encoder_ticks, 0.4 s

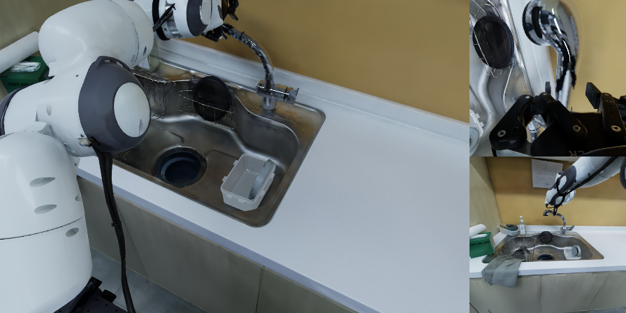R joints 35 41 -30 -71 8 147 117, 867 198 537, 66 -3 -75, 73 -22 65, 56. Camera 4 -240 1051, 60 29 -74, 44 -90 0
2447,2518,1711,1243,2141,3726,3376,56

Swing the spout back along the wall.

2545,2350,1651,1076,2070,3712,3407,70
